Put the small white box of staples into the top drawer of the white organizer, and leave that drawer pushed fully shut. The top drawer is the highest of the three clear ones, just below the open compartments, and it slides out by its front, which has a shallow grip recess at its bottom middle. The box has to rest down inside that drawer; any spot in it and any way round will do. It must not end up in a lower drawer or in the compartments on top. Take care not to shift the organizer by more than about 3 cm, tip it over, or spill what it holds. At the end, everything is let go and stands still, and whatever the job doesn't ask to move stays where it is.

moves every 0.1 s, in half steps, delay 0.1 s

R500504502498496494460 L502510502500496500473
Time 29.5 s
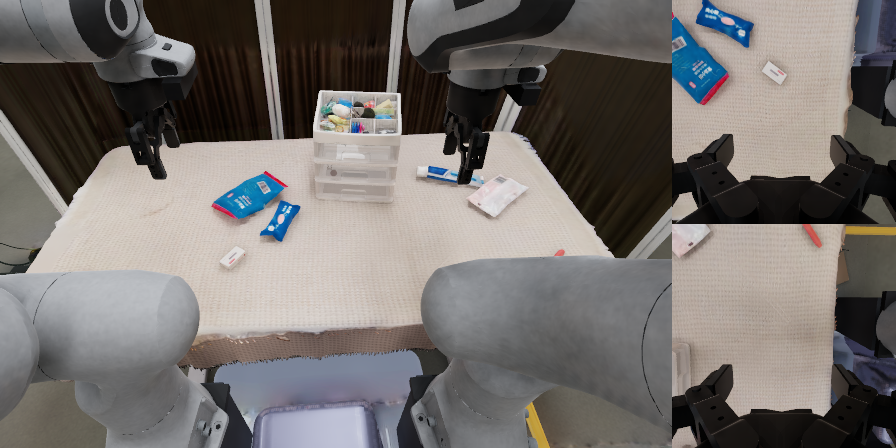C545 R553604384502600496504496400085e556515269 L426599383499600500505500400085e431516264

R500508504495490488460 L504520502500490500473
R500518510487478471460 L512550505500476500474
R501528516482468457460 L518582507500464500489
R499540528471452438460 L528620509498450498500
R494548542464440424460 L533646512496442498500
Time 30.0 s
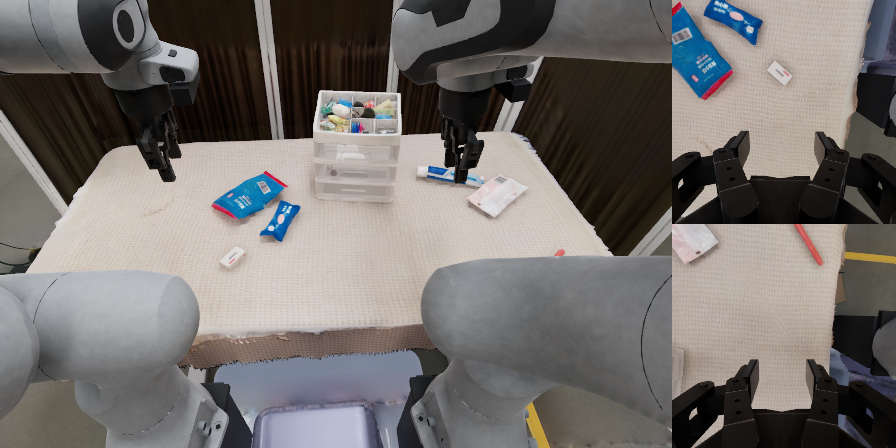C545 R554605384520598494516491402028e554513274 L428605384498600503519503402058e432514267

R487552555460428416472 L533662512494434496500
R479552569458424412486 L533666514494432496500
R472550577458420414500 L533666514494430496500
R466548582460418414500 L533664514494430496500
R458546586464416418500 L531654514494434496500
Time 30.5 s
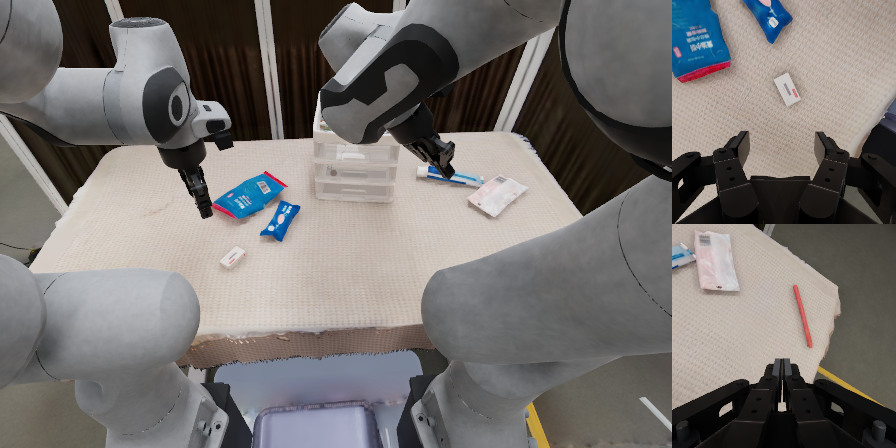C545 R552612394572569501547452426001e547509297 L434632387498600503557504418058e435510284

R452544588468414422500 L531646512494438494500
R442544587472412427499 L528624509494448494500
R436544587472410428499 L524606507494456494500
R426544584473408431499 L518580505494466496500
R420548580473408433499 L514558507496474498500
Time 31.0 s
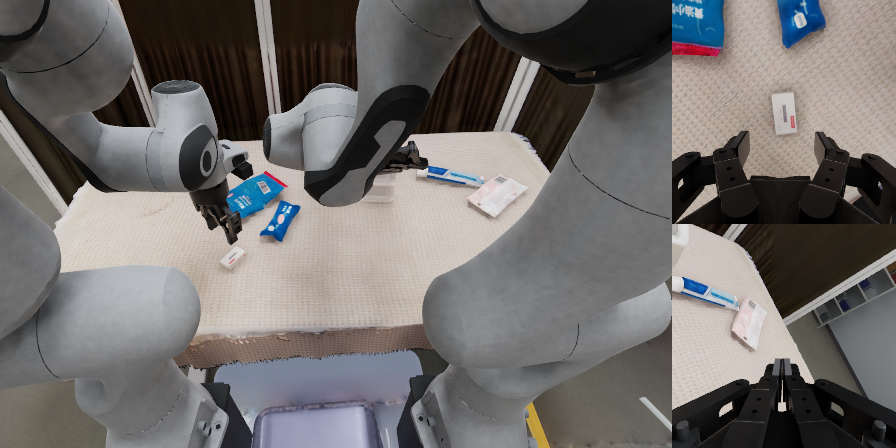C545 R542618410585532542548419465001e542510320 L438653388499600501580501440058e435508306

R412552570475406437499 L508536508498484498500
R409556562477404441499 L506522508498492500500
R405556551481404445499 L502514506
R402560543483404449499 L502512506
R410560532484414457499 L502512504
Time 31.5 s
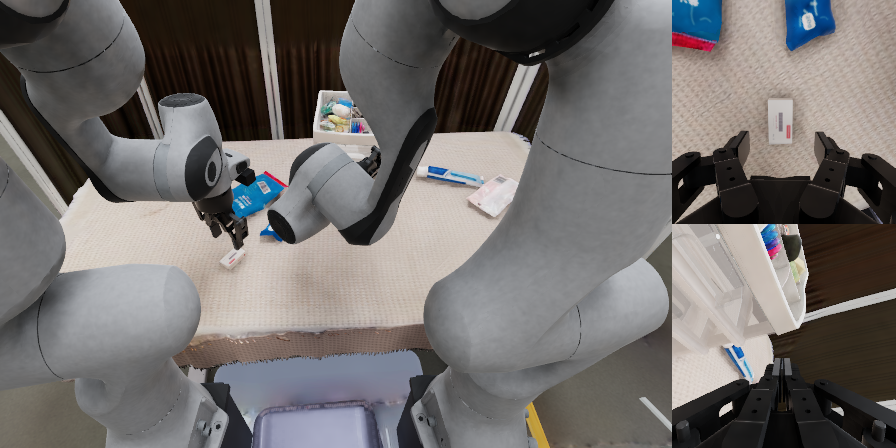C545 R524626424551512585525403499001e538514332 L439656389500600501583500445058e434508312

R419558524484422463499 L502512502
R435550515487438471499 L502512502
R447544509489450477499 L502510502
R462536504491464484499 L502508502
R470534503493472486499 L500504502
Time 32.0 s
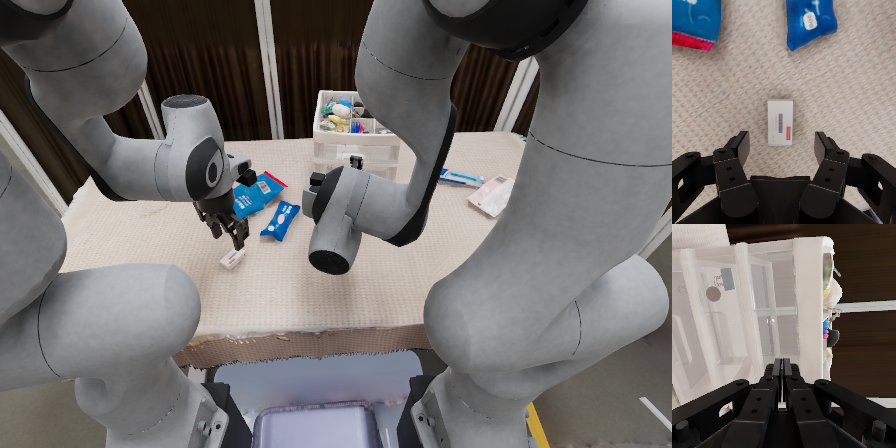C545 R511632428515512598507401511001e539515335 L439657389500600500584500445058e434509314

R484528501495482490499
R494526502494490492499
R500524500496494494499
R500522500496496494499
R500522500496496494499
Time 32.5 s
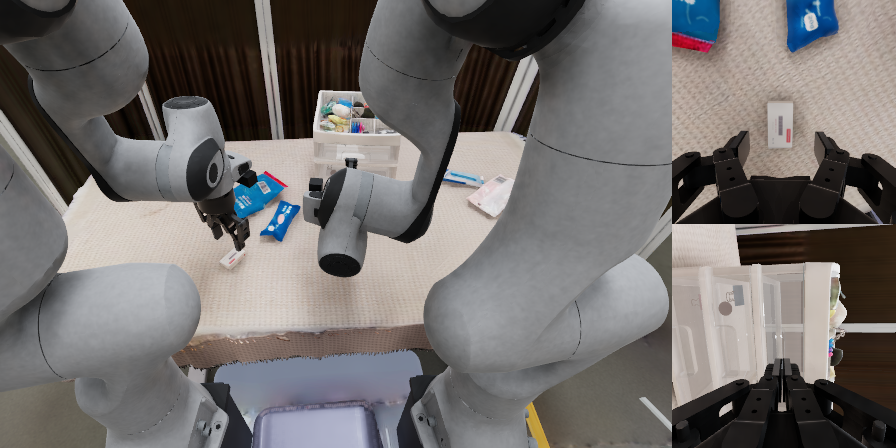C545 R509633428510512599504401512001e539516336 L439658390500600500584500445058e433509315

R502522500496496496499
R502520502496496496499
R504514502
R502508502
hold
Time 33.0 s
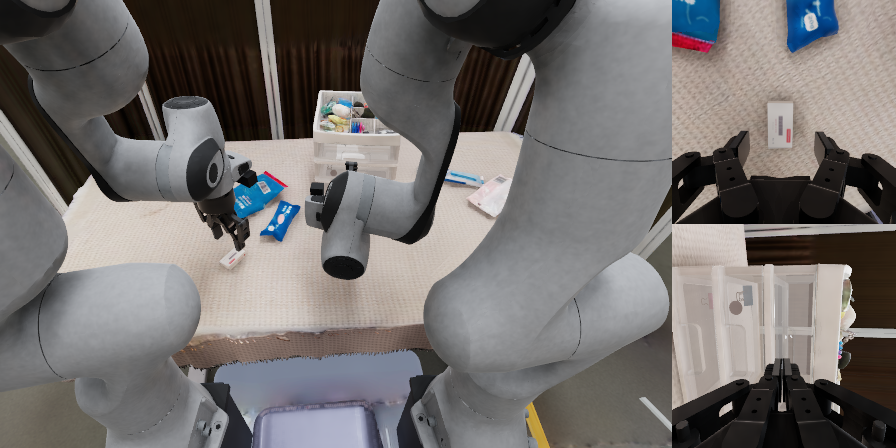C545 R509636428508514599501401514001e539516337 L439658390500600500584500445058e433509315

R498496502
R498494502
R498494502
R498494502
R498494502
R498494502
R498496502
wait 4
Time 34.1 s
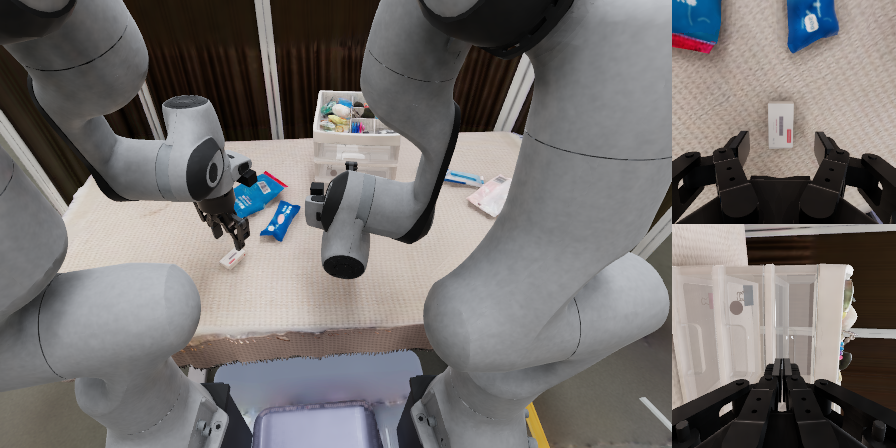C545 R509636428508514599501401514001e539516338 L439658390500600500584500445058e433509315

hold
L500500496
L500502496
L498512496
L498522496
L498542498
L496560502
L498570504
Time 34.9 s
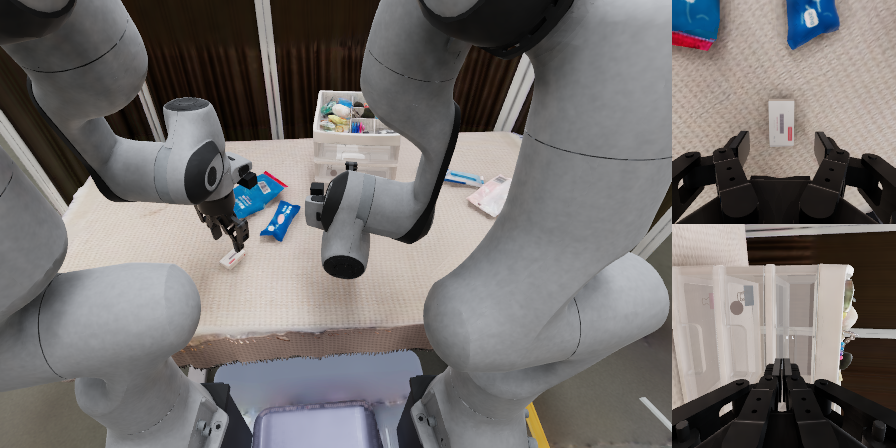C545 R509636428508514599501401514001e539516338 L439659389498600501583503444058e433509316

L502576506496496494500
R502498506 L504572506496496494500
R505500512 L504564508496496494500
R509504528 L505548512496496494500
R512506543 L507534516496498496500
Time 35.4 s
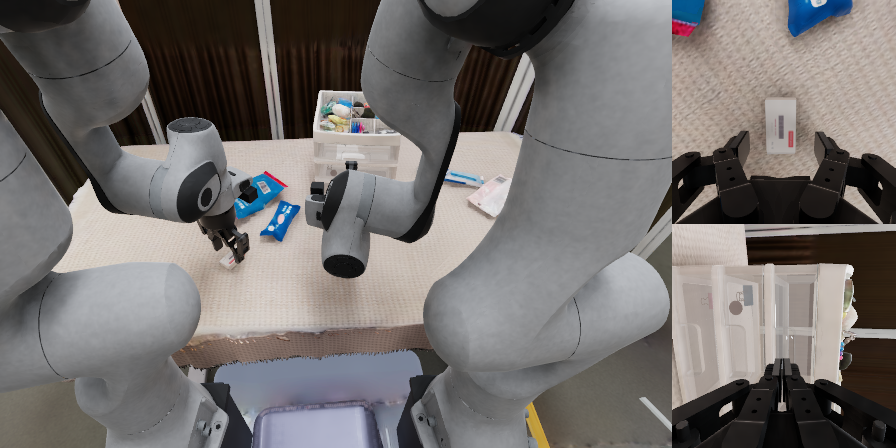C545 R509636429508514599501401514001e540516338 L438667387499600501583502445058e430511324

R514510547 L507526518
R514514547 L507520520
R508518542 L507520518
R504522538 L507522516
R500526534 L507522514498498496460
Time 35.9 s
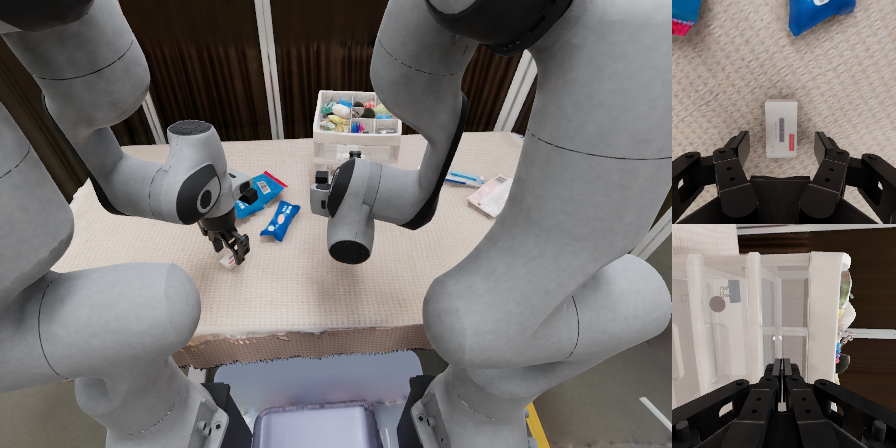C545 R511634436507513599501401513001e541517339 L438668389499600501583502445058e430512327

R501528530 L508522506498498496460
R501530522 L506518500498498498460
R501528516 L504510498498500498460
R500528510 L502502498500500500472
R500500500500500500499 L500500500500500500472
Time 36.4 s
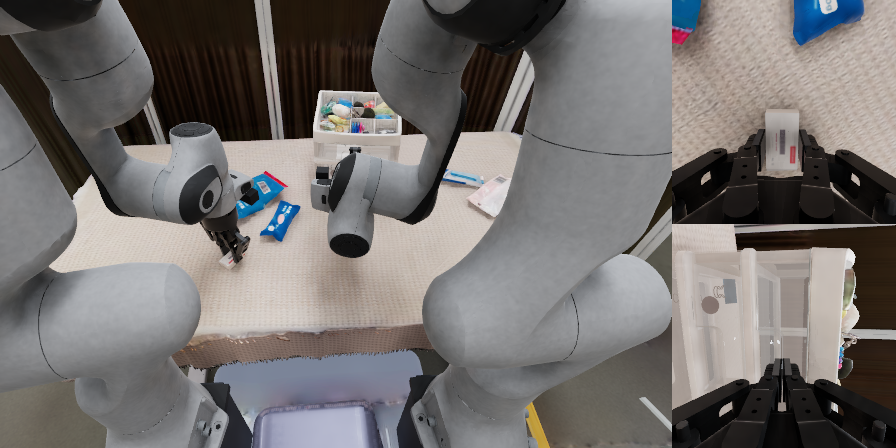C545 R511634439508513599501401513001e542517341 L438670390500600500584500445028e429513330

L500500500500500500472
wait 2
L500486500
L500474500
L502436502500504500490
L504398500500506500490
L510372506500526502490
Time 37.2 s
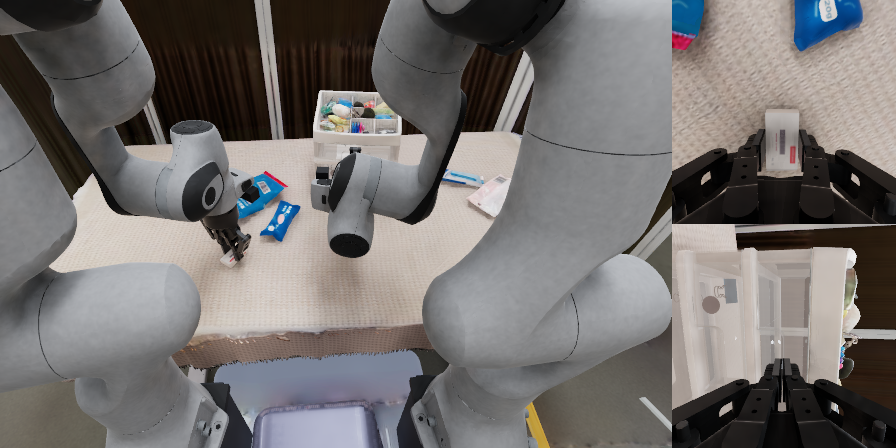C545 R512634439508513599501401513001e542517341 L440668391501600499584498446028e430512327

L512356509504542502490
L523370515504562502490
L537392518504576500490
L551414523502586500490
L557428525500590498490
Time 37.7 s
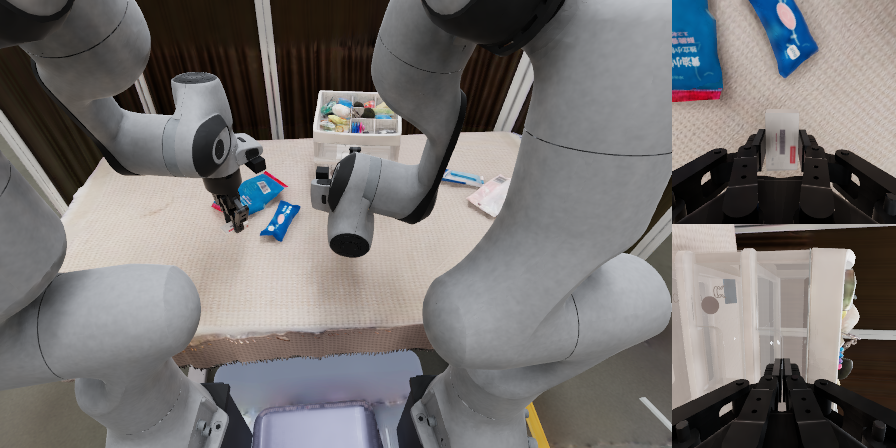C545 R511634439507513599501401513001e541517340 L444648398499600501558501418028e434508313

L557434527498590498490
L553434529498590498490
L551434531498592498490
L551436531498592498490
L550438533498594500490
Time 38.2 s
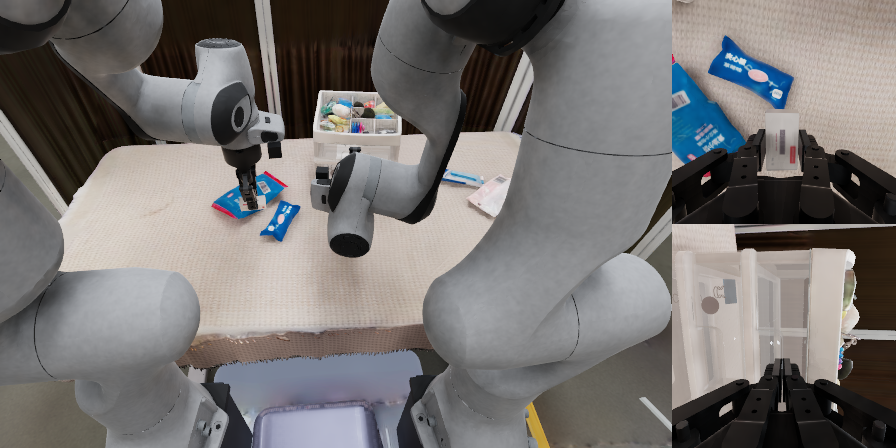C545 R511634439507513599501401513001e541517340 L455638407500600501504501400028e435508312

L550440535498594500490
L550442537496594500490
L550444537496594500490
L550446539496594502490
L550446541496594502490
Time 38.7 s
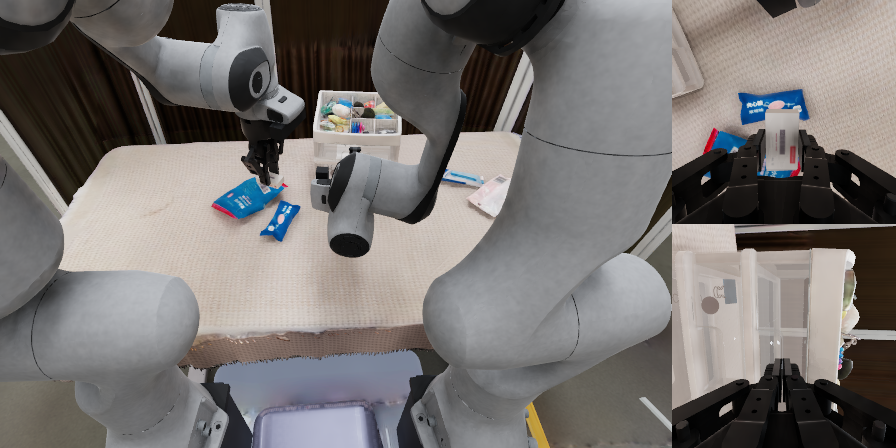C545 R511634439507513599501401513001e541517340 L465628415500600502448502415028e436509314

L550444541496596502490
L552444541496596502490
L552442541498596502490
L552442539498594502490
L550444535498588500490
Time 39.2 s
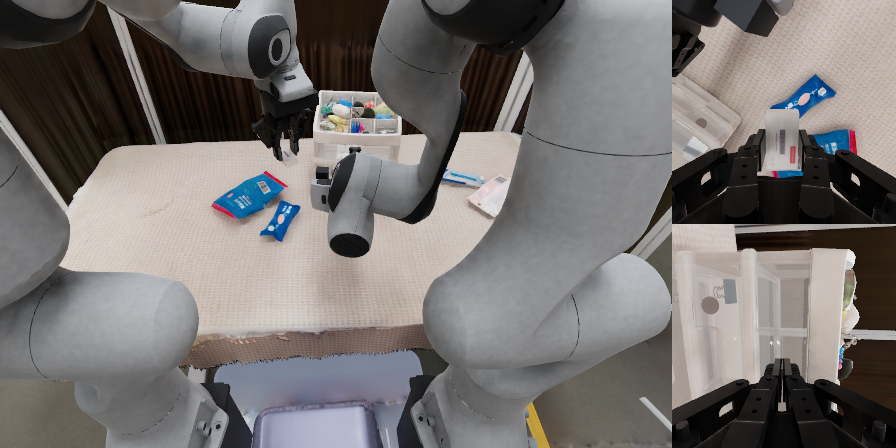C545 R511634439507513599501401513001e541517340 L474620424500600501409501458028e437510320

L549444530496584500490
L541452522496570502490
L535458516496558502490
L530464507498546502490
L526468503498538500490
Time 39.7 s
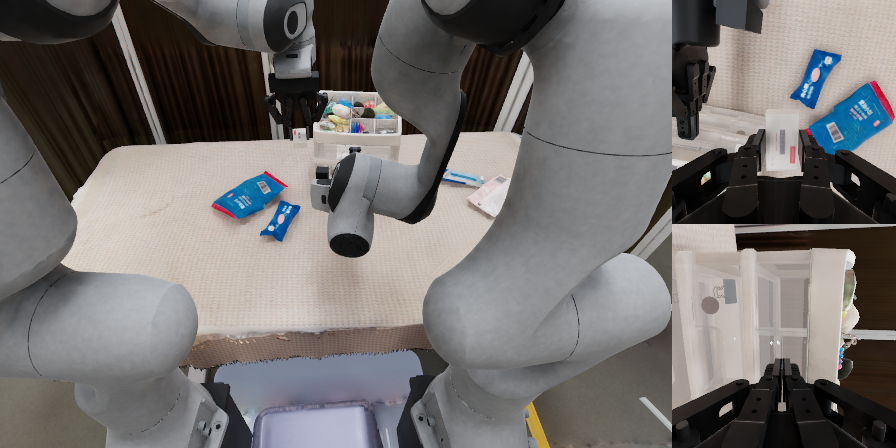C545 R511634439507513599501401513001e541517340 L481614431500600501400500496028e438512325

L518472495498528500490
L512474491498520500490
L509476486498514502490
L507478484498512502490
L509478484498510502490
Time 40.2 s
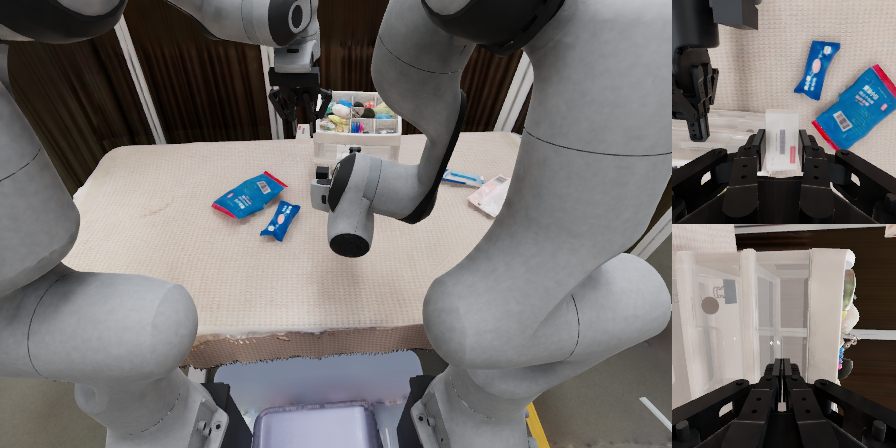C545 R511634439507513599501401513001e541517340 L482613433500600501400500504028e438512327

L509478484498510500490
L507480486498508500490
L503484488
L497488490
L492492492
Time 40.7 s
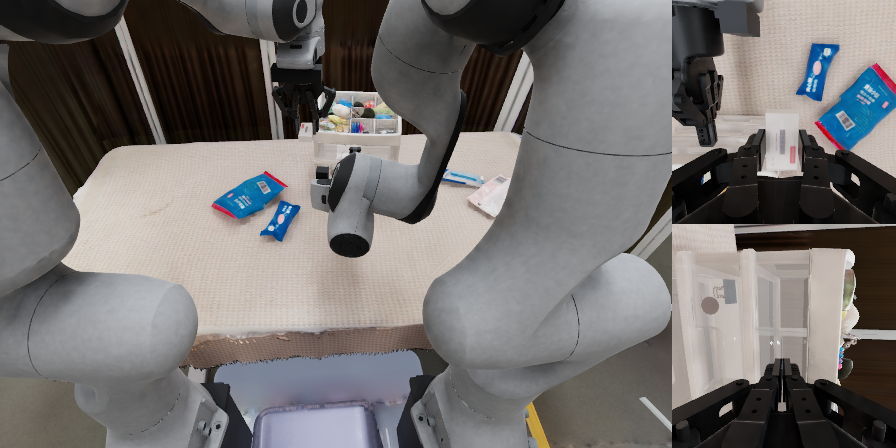C545 R511634439507513599501401513001e541517340 L484611432500600499400500508028e438512327

L492494494
L494496494
L496498492
L500500492
L500504492
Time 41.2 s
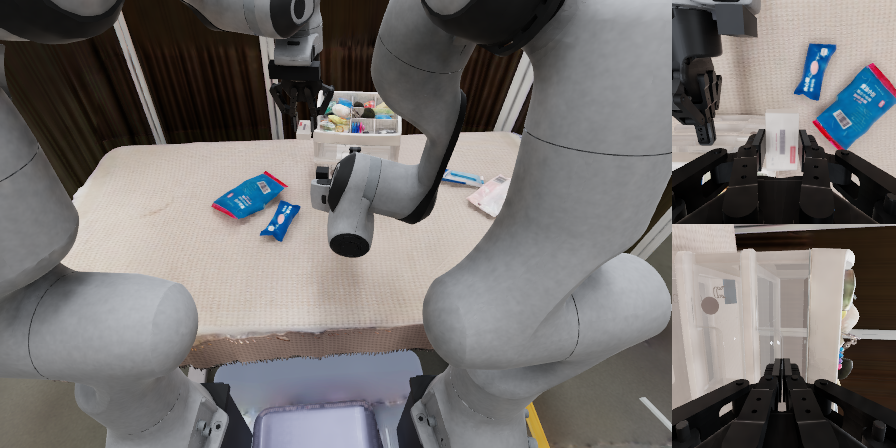C545 R511634439507513599501401513001e541517340 L483610432499600500400499508028e438512326

L500504492
L502504494
hold
hold
hold
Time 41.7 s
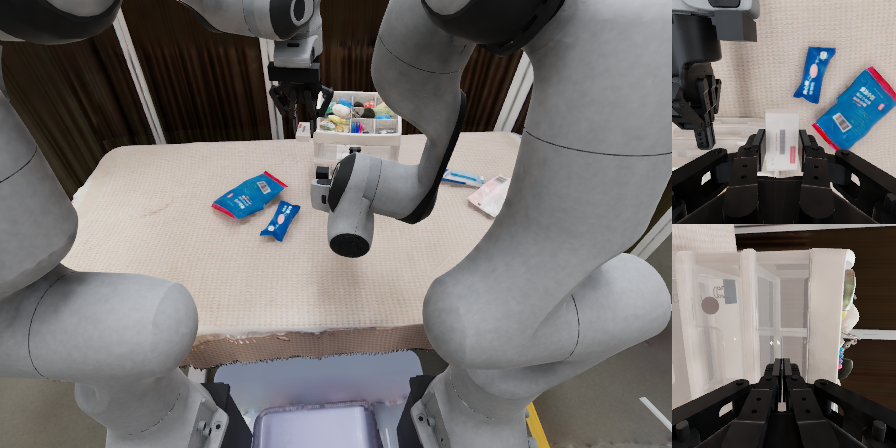C545 R511634439507513599501401513001e541517340 L483610430499600499400499508028e438512325

L502500504
hold
hold
hold
hold
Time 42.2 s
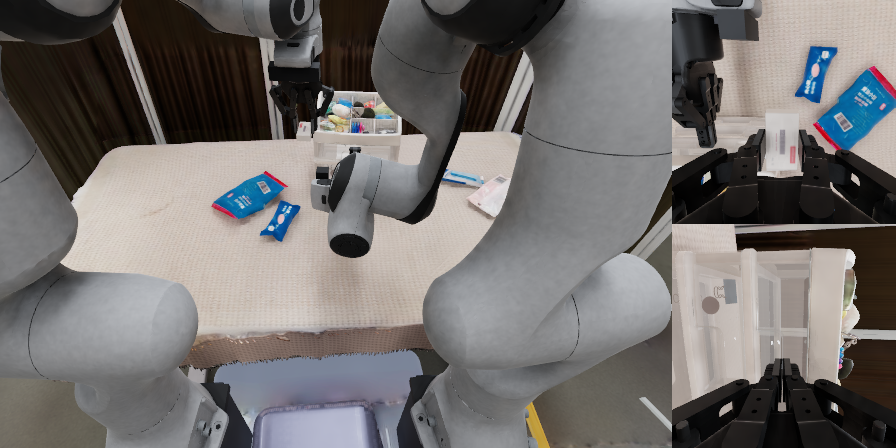C545 R511634439507513599501401513001e541517340 L483610431500600500400500508028e438512325

hold
R500506500
R500510500
R500518502
R500524504498502500499
R500524508
R499524512
R499524512
R499522512
R499522512
R499520514
R497520514
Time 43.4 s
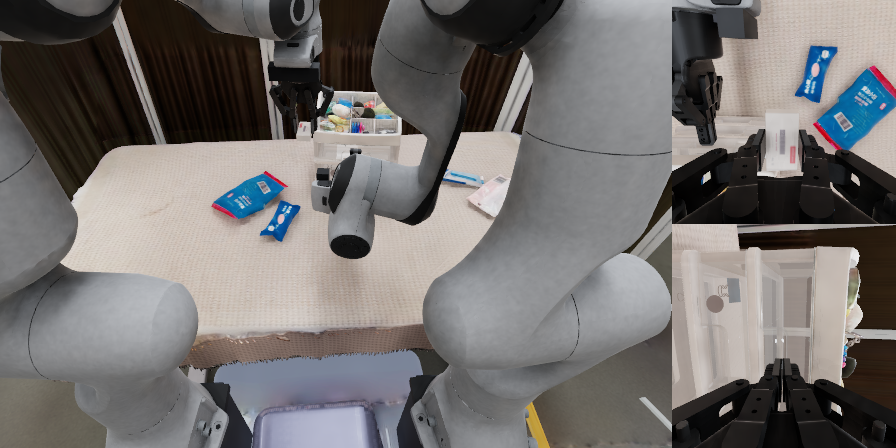C545 R512635438508514599501401514001e541518341 L483610431500600500400500508028e438512325

R497518514
R495514512
R496508508
R496502504
R498496502
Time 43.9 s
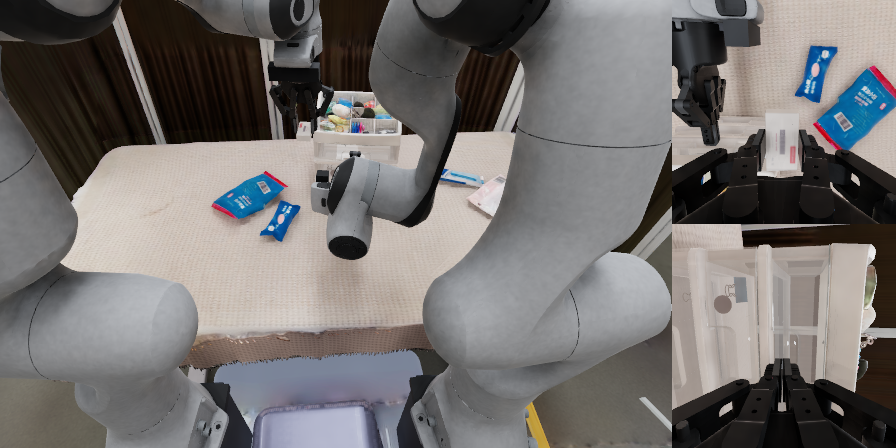C545 R512638440509515599501401514001e541520344 L483610431500600500400500508028e438512325

R498494500
R500492498
R500494496
R500494496
R500494496
R500494496
R500494496
R500494496
R500494500
R502494504
R502494508
R502492510
R499490512
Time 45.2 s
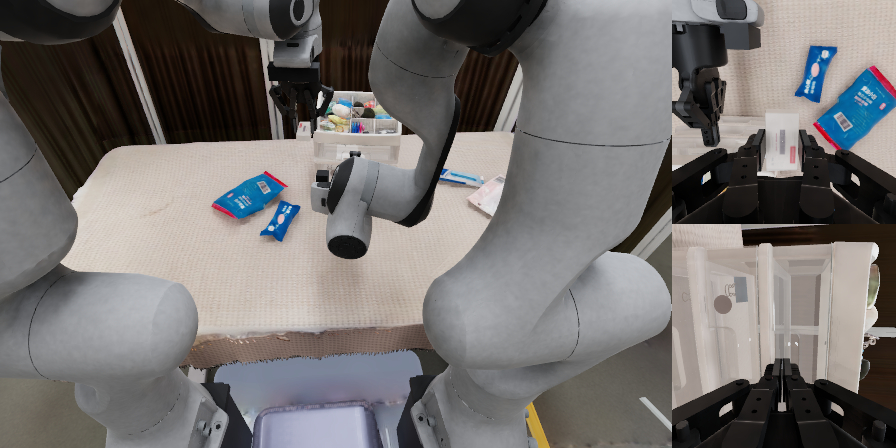C545 R512638441509514599502401514001e541520345 L483610431500600500400500508028e438512325

R497486514
R495482512
R495480512
R495480512
R495480512
R495480512
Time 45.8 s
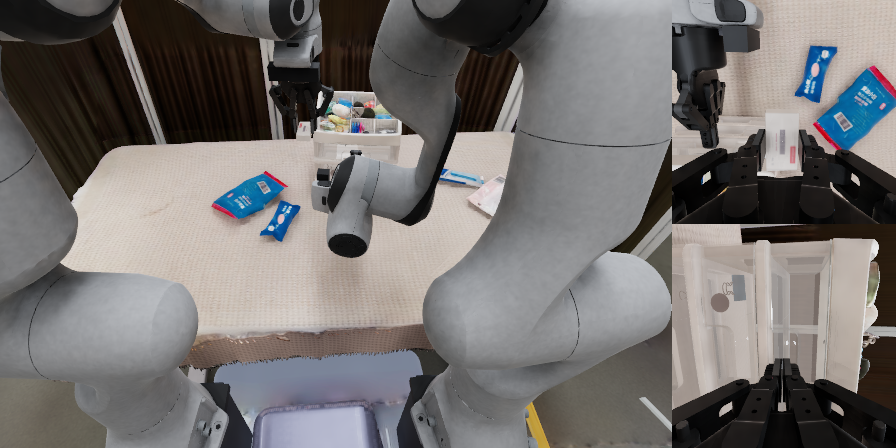C545 R512638441509515598502401515001e541520344 L483610431500600500400500508028e438512325

R495480512
R495482512
R496484508
R496490504
R498496500
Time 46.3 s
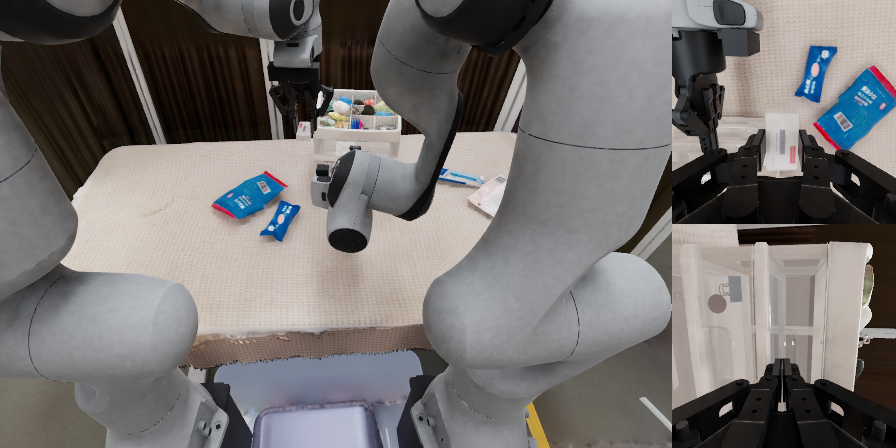C545 R512635443509514599501401514001e541519343 L483610431500600500400500508028e438512325

hold
R500504498
R500504498
R500504498
R500504498
R500504498
R500504498
R500504498
R500504498
R500504492
R499504484
R498502466 L510504500
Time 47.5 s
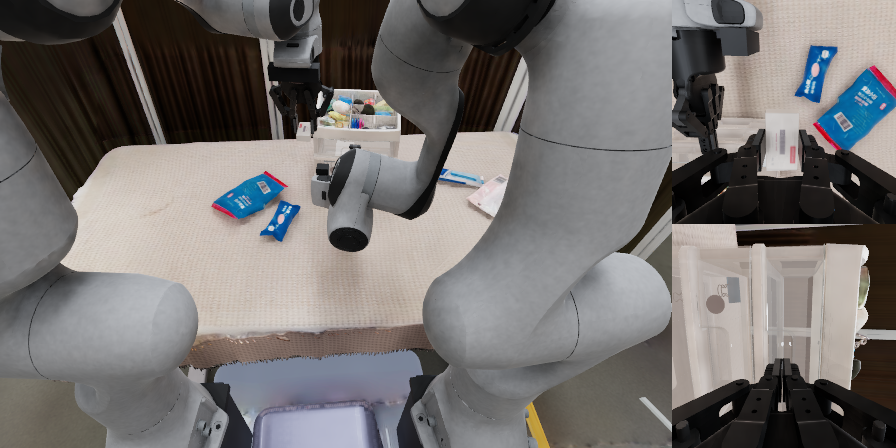C545 R512635442508515599501401515001e541518342 L483610431500600500400500508028e438512325

R496500450 L518508501
R496494426 L542522502
R497488408 L564534505
R503492396502506504499 L584544508
R505492394502506504499 L596550511
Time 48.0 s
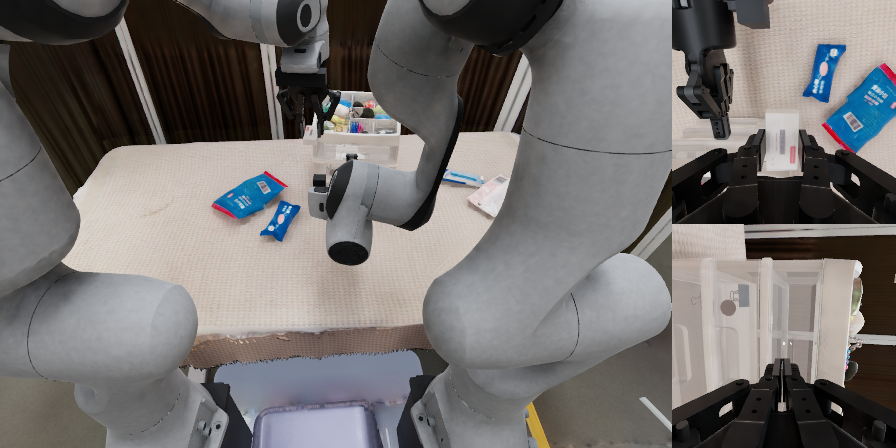C545 R509636432506514599499401515001e540517340 L490614430502600499400502510028e440513328

R507492406502506506499 L589546514
R508494420502506506499 L575540518502496506490
R511494442502506506499 L551526521504496506490
R512496457502508506499 L533514520504496506490
R513496471500508506499 L515504519506496506490
